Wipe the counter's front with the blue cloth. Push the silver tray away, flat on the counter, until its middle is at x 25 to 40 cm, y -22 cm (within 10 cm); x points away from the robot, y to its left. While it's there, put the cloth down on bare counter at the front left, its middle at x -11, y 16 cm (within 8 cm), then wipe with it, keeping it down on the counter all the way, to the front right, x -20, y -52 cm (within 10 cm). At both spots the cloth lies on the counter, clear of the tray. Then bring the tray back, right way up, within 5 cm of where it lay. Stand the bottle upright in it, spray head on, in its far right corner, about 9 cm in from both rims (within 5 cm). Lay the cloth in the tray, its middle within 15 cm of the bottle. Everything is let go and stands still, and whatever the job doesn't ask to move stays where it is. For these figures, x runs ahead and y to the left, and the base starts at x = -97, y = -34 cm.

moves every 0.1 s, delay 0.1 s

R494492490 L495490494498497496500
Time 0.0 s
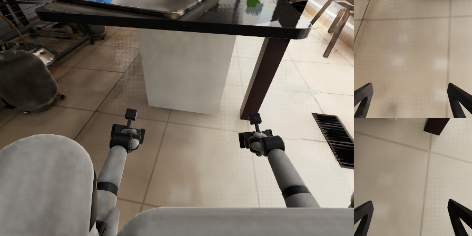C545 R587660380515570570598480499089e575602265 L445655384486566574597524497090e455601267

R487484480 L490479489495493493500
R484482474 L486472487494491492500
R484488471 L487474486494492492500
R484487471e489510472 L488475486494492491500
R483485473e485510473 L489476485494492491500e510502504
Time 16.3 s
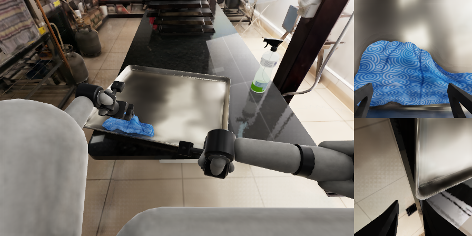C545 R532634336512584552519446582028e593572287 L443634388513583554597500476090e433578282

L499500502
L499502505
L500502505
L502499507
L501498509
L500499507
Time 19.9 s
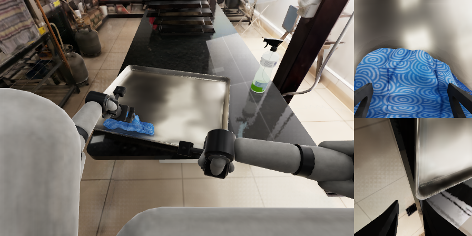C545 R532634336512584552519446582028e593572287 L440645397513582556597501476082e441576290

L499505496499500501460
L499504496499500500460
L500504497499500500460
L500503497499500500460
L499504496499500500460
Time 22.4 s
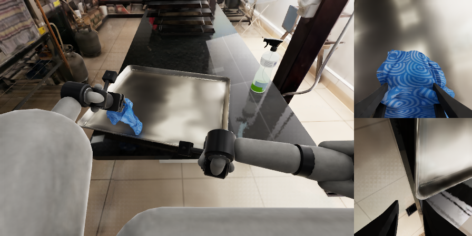C545 R532634336512584552519446582028e593572287 L441620390517572568597500476052e428579275

hold
hold
hold
hold
hold
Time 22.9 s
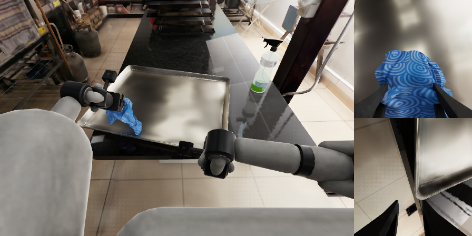C545 R532634336512584552519446582028e593572287 L441620390517571568597500476052e428579275

hold
hold
hold
hold
R498501505 L506488498500498500490
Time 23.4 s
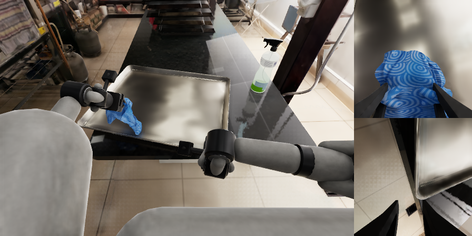C545 R532634336512584552519446582028e592572287 L441620390517571568597500476052e428580275

R497502509 L511479496501497500490
R496502510 L515479496
R495499510 L514486497501499498490
R495500508e496505499 L511493496500498499490
R496501507e496506498 L510494496500497499490
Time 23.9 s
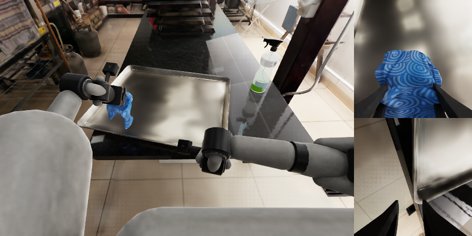C545 R531635340513584552519446582028e591572288 L445611389513570570598501480052e430581275

R495502502 L511494496
R496500504 L509495497500498499490e514513501
R497500506 L508496498e516514501
R498500506 L510497498500499498490
R497499506 L511498497500499498490
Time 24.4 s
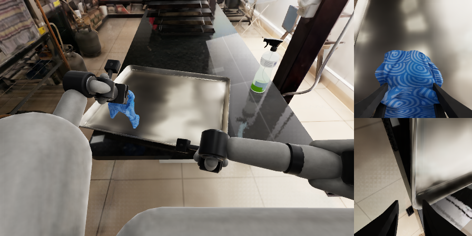C545 R530637341513585551519447583028e589574288 L448608387510570571599501484052e434586275

R497498505e498503499 L507497498
R497498504e498504498 L505499499
R498499500 L502500499
R498499499
R499498500
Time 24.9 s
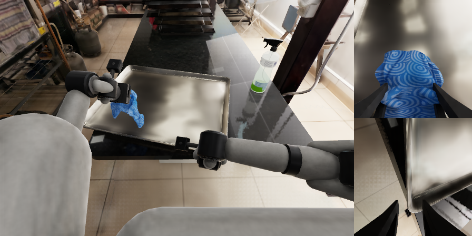C545 R530637343513584552519447582028e589574288 L450607387510569572599501485052e436588275

R499498500 L502501499
R499498500 L502501499
hold
hold
hold
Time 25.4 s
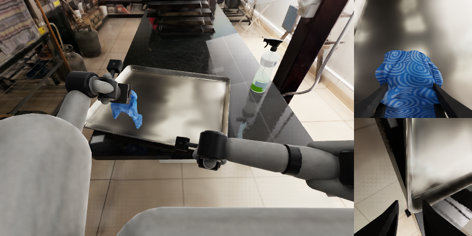C545 R530637343513584552519446582028e589574288 L450607386510569571599500485052e436588275

hold
hold
R501508505 L497499500
R502518510 L495499500
R503523511 L495499500
R502521510 L497500500
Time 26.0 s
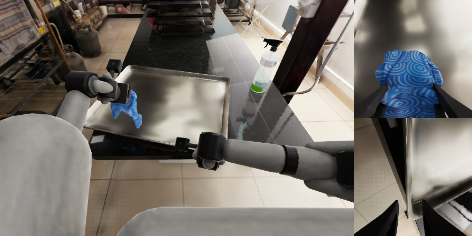C545 R530641345513584552519446582028e588575288 L449607387510569571599500486052e436588275

R501516510501500501500
R501513510 Le504503500
R501507505500500501472 Le504503500
R500502503500500501472
R500499502500500500486 L503498500
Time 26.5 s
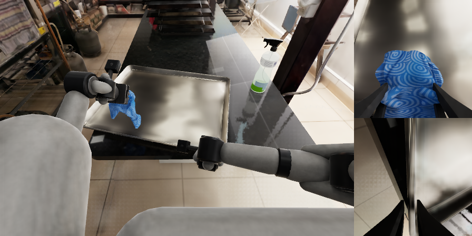C545 R531648349513584552519446582013e586577288 L448608386510569571599501486052e437589275

R500500500500499500491 L500498501
R499499500500499501491
R499500500500499501491
hold
hold
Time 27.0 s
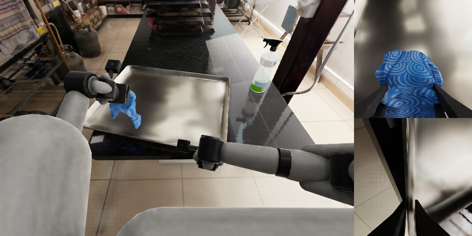C545 R531648349512584553520446582010e586576288 L449608387511569571599500485052e437589275

R499490499
R499480499
R498482508
R498489518501501499491
R495493525
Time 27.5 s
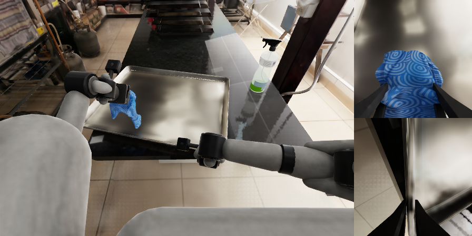C545 R531646349512585550519448583010e587575290 L449608387510569571599500485052e437589275

R492491529502502500490
R490488533503503501491
R490487535504503501491
R492487535504503500490
R493487532504502500490 Le504503500
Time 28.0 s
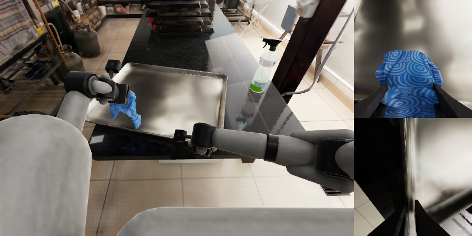C545 R528647359514587548522450584011e580573294 L449608387510569571599500485052e437589275

R494486528504502500490 Le505503500
R497486521504501500490 L501497500
R497486519504501500490e492489508 L501498499
R498487519504501499490e491488509
R496485520505501500490
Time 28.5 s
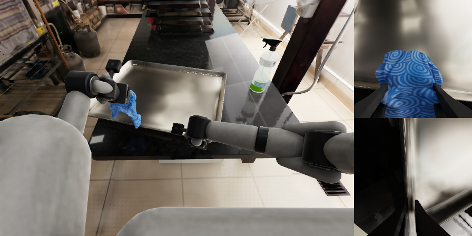C545 R526647365515587548524450583011e575571298 L449607387511569571599500485052e438589275

R498486518505501499490
R499487518504502499490
R497486519504502500490
R498485519504501500490
R500486515504501500490
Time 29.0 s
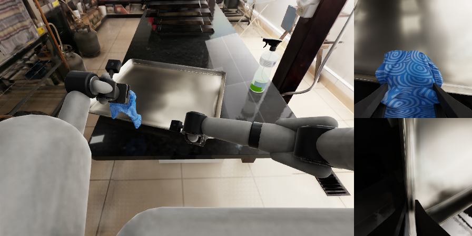C545 R525647369516587547525450583011e571570300 L449607386510569571599500485052e438590275

R501487512504501499490
R501488511504501499490
R500488511504500500490
R501487511504500500490
R502487510504501499490
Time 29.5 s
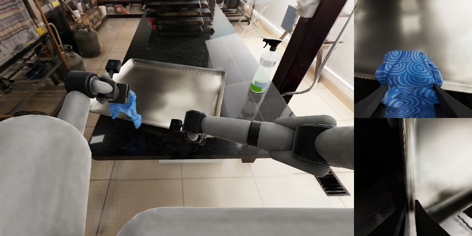C545 R525647370515587548526450583011e570570300 L449607386510569571599500485052e438590275

R502489510504501499490
R501491507503500499490
R501494504
R501497501
hold
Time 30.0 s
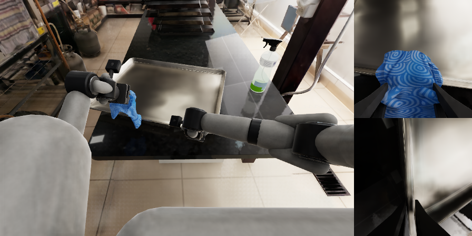C545 R525644372516585550526447581011e570569301 L449607386510569571599500485052e439590275

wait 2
B505498500
B509496500
B513493500
B516491500
B517491500
B517490500
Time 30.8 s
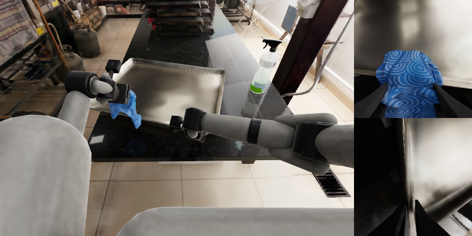C545 R525643372516585551525447581011e570568300 L448606386510569571599500485052e438588275

B517490500
B517490500
B517490500
B517491500
B517491500
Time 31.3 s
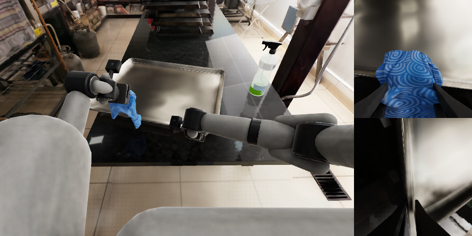C546 R521646375517585551526447581011e566571303 L445610390511569571599500485052e434592279

B517491500
B517490500
B517490500
B517490500
B517490500
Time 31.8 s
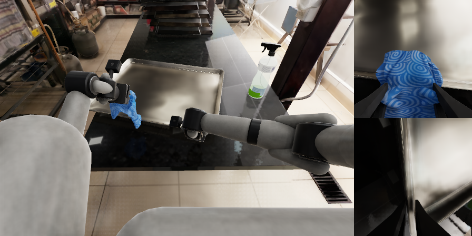C545 R525643372516585551525447581011e570568300 L449607386510569571599500485052e438589275

B517490500
B517490500
B517491500
B517491500
B517491500
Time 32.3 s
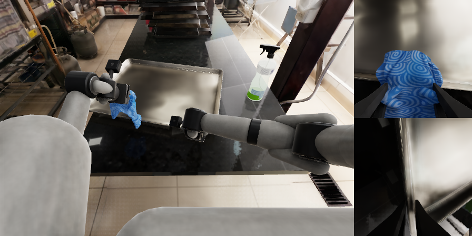C546 R524643372516585550526447581011e569568300 L448607387511569571599500485052e437589276

B517490500
B517490500
B517490500
B517490500
B517490500
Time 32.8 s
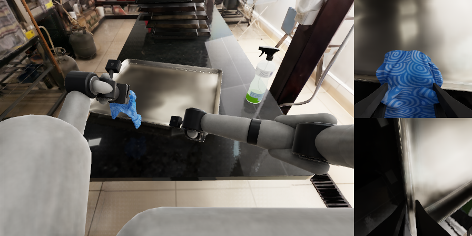C545 R525643373516585550525447581011e570568302 L449607388510569571599500485052e438589276

B517490500
B517491499
B517491499
B513493500
B508495500
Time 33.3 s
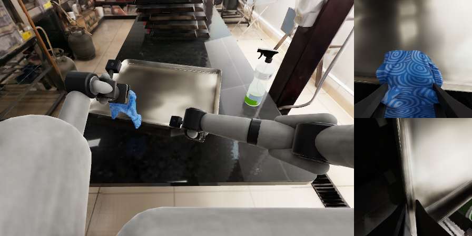C545 R526643372516585551525447581011e571568300 L450607385510569571599500486052e440589274

B505498500
hold
hold
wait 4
R500506501 L496500489
R500514501 L493500478
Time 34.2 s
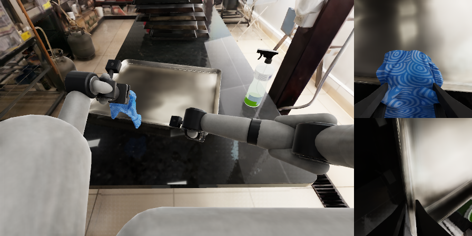C545 R524643375516585551525447581011e570568303 L448606388510569572599500485052e437589276

R499512500500500500517 L492504470
R498505497499500501517 L492506469
R497488490499499501516 L493505471498501500490
R497478480 L493504474
R500480479 L495504480
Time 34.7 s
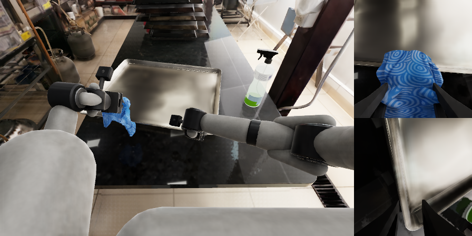C545 R523640375515583553526445579027e570568303 L444606376511569572599500485052e435593266

R513486482497500499500 L494504478
R520486483497499499500 L493503473498500500490
R528484486497499499500 L492503470
R531485489497499499500e530472496 L494505470e491498473
R522497490496499499500e518479498 L497504481e489494482
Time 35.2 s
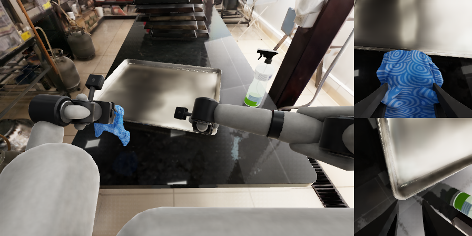C545 R530627372515582555525443579027e581561302 L440606364511570571599499486052e434595256

R521494493497498500500 L494503482
R522490491497498501500 L493500478499500501490
R520496490496499500500 L494501483
R523496491496500499500 L497506483
R522493489496498501500 L494504480e491491477
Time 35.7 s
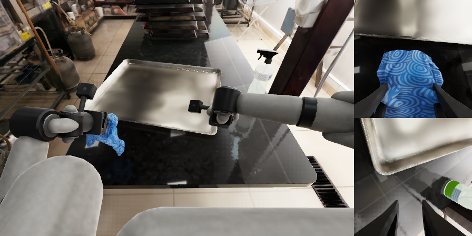C545 R542618372515582556523442578027e591549299 L437607354510571570599500486052e431594246

R518497489496499500500 L494503485e489489482
R524496491496500499500e514476492 L491507490498500501490
R523494489495498501500e515472489 L487508491
R522495492497499500500 L489505494
R524492494 L488511496497500500490e487486493
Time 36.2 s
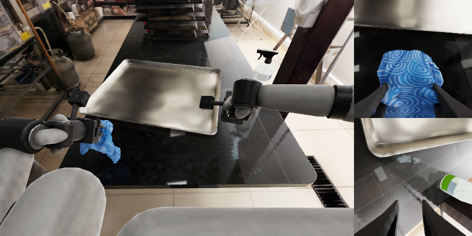C545 R551611371514581556521442579027e598540295 L433610348510572569599500485052e428591239

R522493490496499501500 L482512500497501500490e483481495
R519497490496499500500 L483509500
R524494492497500499500 L484511501498500501490
R524493490496498500500 L481513503498500501490
R520497491496499500500 L483510502
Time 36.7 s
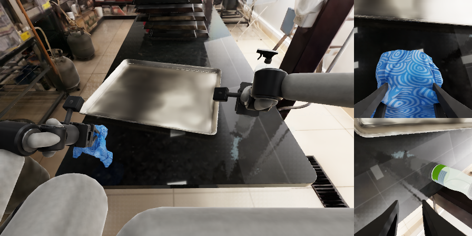C545 R560604371513581557519442579027e603531289 L426615348511574566599499485052e423586237

R524493494 L487512501498500501490
R524492492496499501500 L483514503498501500490e489485502
R520496491496499500500 L484512501e490486501
R524493493 L485511501497500501490
R523494490496499501500 L484513503497501500490
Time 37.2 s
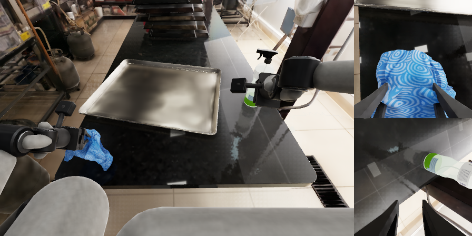C545 R571595371513581558518441578027e608522281 L418621349509577563599500486052e420582237

R521499490496500500500 L485510502
R525494493497500499500 L484508504
R524493491496498501500 L481511505499501501490
R522496491496500501500 L483510502
R513503492497502500500 L488508503498500501490
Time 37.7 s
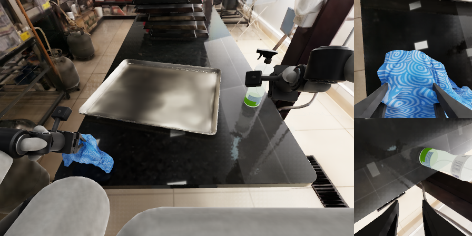C545 R581588371511581558516441579027e610516274 L410628349510579560599499486052e417579239

R499511492496500500500 L489510505
R497513492496499501500 L489516503498500501490
R498512492496500501500 L494516502
R499513492496500501500 L502515502499500501490
R499510493496500501500 L504515501
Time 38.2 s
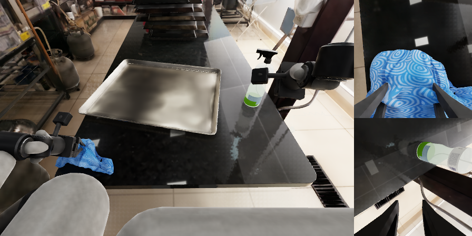C545 R583587370512580558517441579027e611514272 L407636350510581557599498485052e416577242

R499506496 L507514501499500501490
R499502499 L505512500
L503508501
L500504502
L501506500500499501460
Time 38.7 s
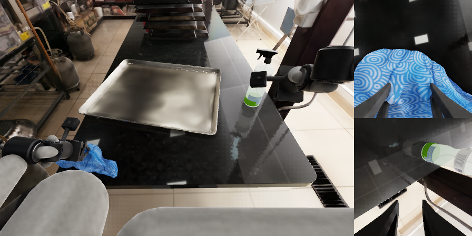C545 R583589369512582556517443580027e611515272 L410641350510582557599499484043e416578243

L502511496498499500460
L503511496498499500461
L504513495498499500461
L505515494
L505517492497499499490
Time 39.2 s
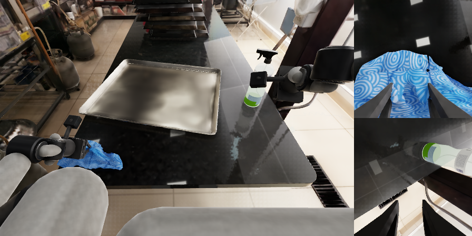C545 R582589369512582556517443580027e611515272 L411641352509581558599501484040e417579244

L504517490496499499490
L502516489496499499490
L502516488496499499490
L502516488496499499490
L502516488496499499490
L502516488496499499490
L502516488496499499490
L502516488496499499490
L502516488496499499490
L502516488496499499490
L502516488496499499490
L502516488496499499490
L502516488496499499490
L502516488496499499490
L502516488496499499490
L502516488496499499490
L502516488496499499490
L502516488496499499490
L502516488496499499490
L502516488496499499490
L502516488496499499490
L502516488496499499490
L502516488496499499490
L502516488496499499490
L502516488496499499490
L502516488496499499523
L502516488496499499523
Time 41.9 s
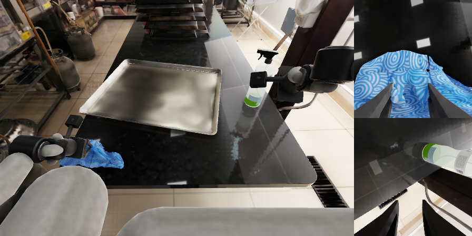C545 R582590369512582556517443580027e611515272 L412641353508580559599501484041e417579244

L502515488496499499521
L498506495
L497502498
hold
hold
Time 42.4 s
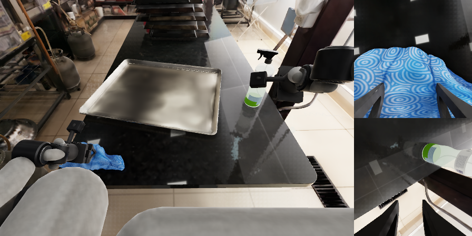C545 R582590369512582556517443580027e611515272 L413645350509582556599499485061e417580244

L499484500498500500529
L499468501496499499529
L500475501497499500522
L505494500498501499509
L504501499
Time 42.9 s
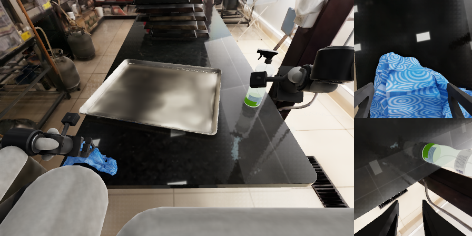C545 R582590369512582556517443580027e611515272 L411638350507584553599500487087e416578245

L504499499
L503499499
L503499499
L503499499
L503499499
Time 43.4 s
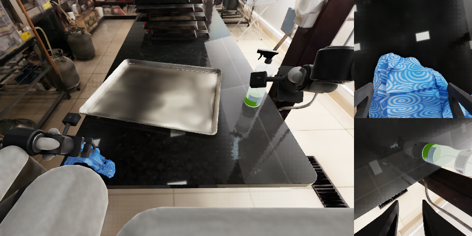C545 R582590369512582556517443580027e611515272 L412638350508584553599499487088e416578245

hold
hold
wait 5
L500501498502499501500
L501503496504498501500
L501505496504498502500
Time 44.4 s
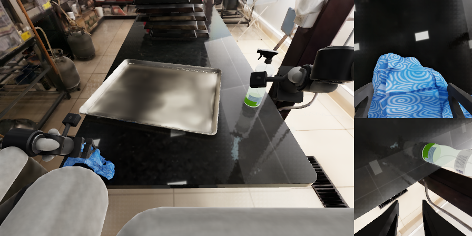C545 R582590369512582556517443580027e611515272 L412638349508584553599499487088e416578244

L500508497502498501500
L500510498
L500511498
L500500500500500500500
L500500500
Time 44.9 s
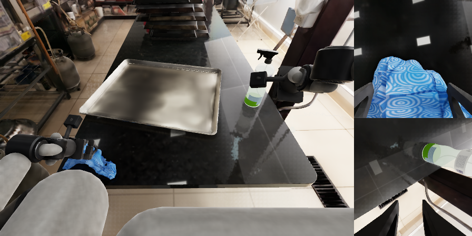C545 R582590369512582556517443580027e611515272 L413639350507582557599501487088e417580242

hold
hold
L500504500
L499507500
L499509499
